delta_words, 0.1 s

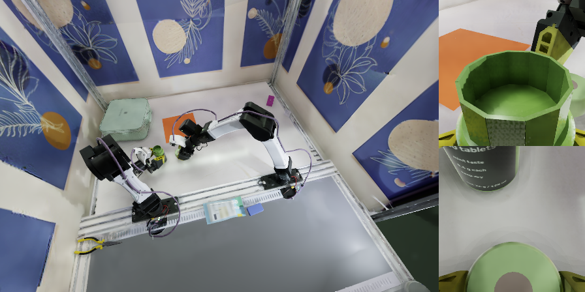R -203 787 494, -67 74 -5, -5 1 100, 46. L -297 757 469, 65 16 75, 75 1 -66, 50. Camera 813, 1 83 56, 100 -1 0

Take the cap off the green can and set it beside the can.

R right 1 down 22 near 3 tipaway 1 cw 1 tipright 1 close 44 L right 3 down 1 near 3 tipnear 1 tipright 1 close 40
